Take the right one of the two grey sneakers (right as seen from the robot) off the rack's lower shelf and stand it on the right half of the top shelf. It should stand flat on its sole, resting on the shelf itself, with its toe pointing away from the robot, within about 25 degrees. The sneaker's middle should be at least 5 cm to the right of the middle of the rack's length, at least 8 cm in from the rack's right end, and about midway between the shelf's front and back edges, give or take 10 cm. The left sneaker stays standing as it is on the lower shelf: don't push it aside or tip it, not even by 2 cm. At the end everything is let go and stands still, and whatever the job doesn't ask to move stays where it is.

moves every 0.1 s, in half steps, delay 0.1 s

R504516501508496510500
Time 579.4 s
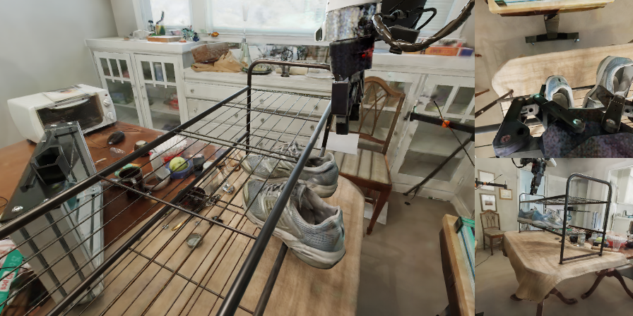C531 R559554364515598487441498419088e649460312

R510534503514492521500
R518548502521488529500
R529550498525486534500
R535548498527484535500
R539544497528484537500
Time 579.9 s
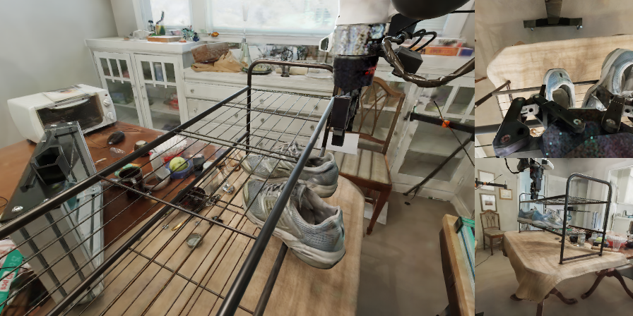C531 R558563366500600497446497416088e655461308

R539540497527484535500
R537536497524486532500
R530522496518488521500
R521508494511492513500
R513496495507494508500
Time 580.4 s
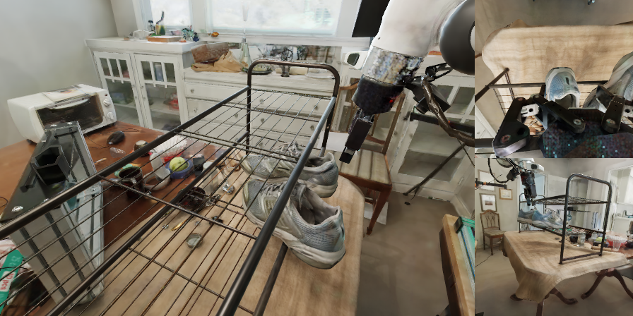C531 R562571365484598508451499413088e666462302

R506490500505496507500
R504490501504496505500
R504492501503496503500
R504494499
R504496499
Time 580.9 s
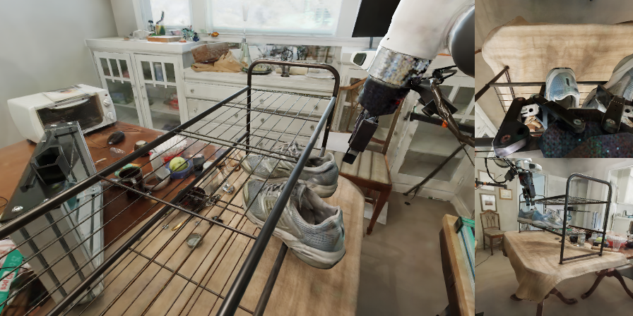C531 R563570365482598509453500412088e668463301

hold
hold
hold
hold
hold
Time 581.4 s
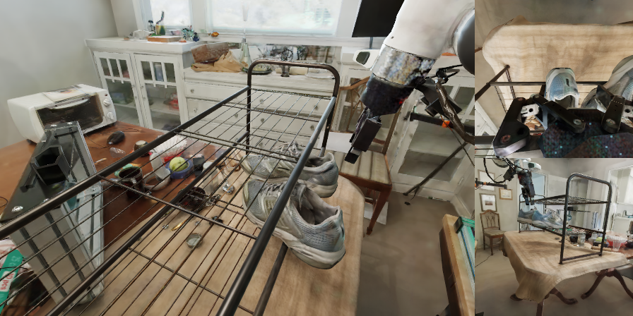C531 R563569365482598510453500412088e668463301

hold
R475524513508500506500
R453544523514500510500
R441568530519500512500
R435584532521502512500
R441584532519504510500
R448580531516504509500
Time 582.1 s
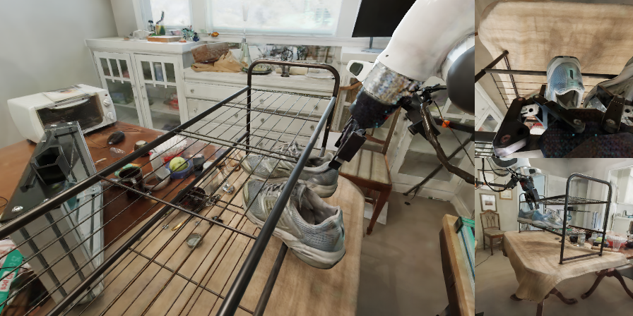C531 R554577370472593522455508411088e661461304

R461564527511506507500
R469550522506506506500
R478536516503506503500
R483526512501506502500
R486514509498506501493
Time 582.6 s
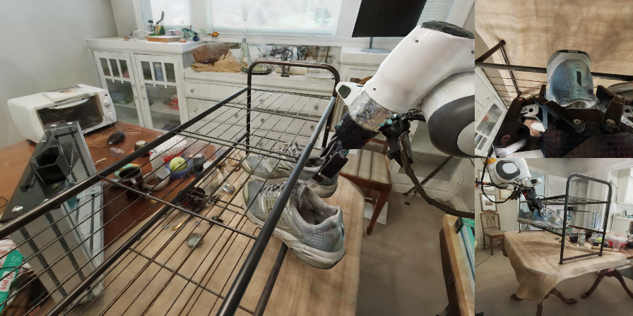C531 R550586373468591528456512411088e649460309

R487508507498506501493
R489502504498506501460
R491498503498506501460
R491500505498506501460
R491500503498506501460
